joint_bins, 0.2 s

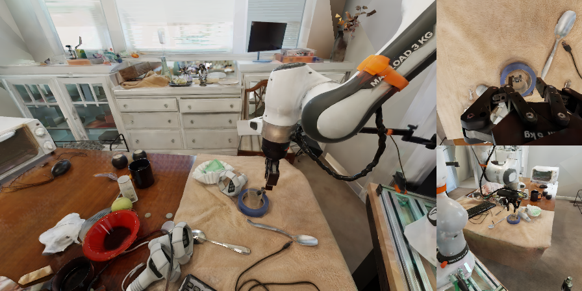R joints 7 3 3 -143 -1 146 -9, 463 87 125, 0 1 -100, -34 94 1, 49. Camera 386 529 525, 44 -73 -53, -86 -51 -1

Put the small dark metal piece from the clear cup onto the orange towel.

128 131 128 128 128 131 128 141
